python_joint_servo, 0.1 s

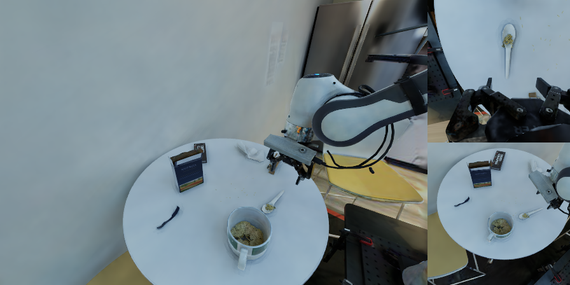R joints -2 -12 -5 -143 3 133 94, 456 -43 90, 4 7 -100, 97 -25 2, 88. Camera 427 467 532, 45 -71 -53, -86 -51 -3
arm.servo_j([-0.038, -0.217, -0.081, -2.490, 0.056, 2.318, 1.640])
arm.gripper.move(0.088)

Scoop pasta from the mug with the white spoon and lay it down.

arm.servo_j([-0.039, -0.219, -0.083, -2.471, 0.057, 2.277, 1.640])
